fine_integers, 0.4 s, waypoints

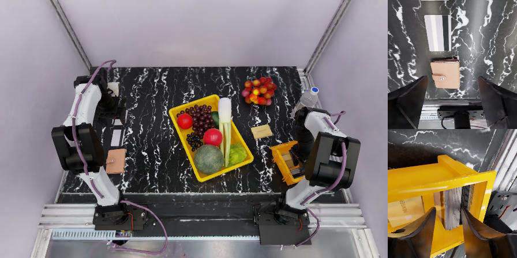R 176 -399 68, -32 -36 -87, -86 -28 43, 34. L 341 350 140, 18 -1 -98, 1 -100 1, 71. Camera -172 14 963, 50 1 -86, 0 -100 -1
17574,-39876,6817,21814,-14848,-925,3440,34134,35003,13959,31163,164,2813,7131

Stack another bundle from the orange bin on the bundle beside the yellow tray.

20429,-39053,8182,22484,-15595,195,3370,34110,35012,13967,31165,165,2814,7176
